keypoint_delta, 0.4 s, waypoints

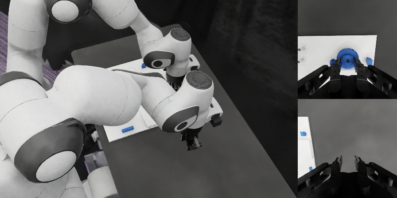R 127 953 524, 0 100 0, 36 0 -93, 32. L 101 1077 824, -1 100 -2, 35 -1 -94, 31. Camera 1140, 0 80 59, 100 0 0

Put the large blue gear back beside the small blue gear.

R500500500502500496498500504 L511522503494501532514500475
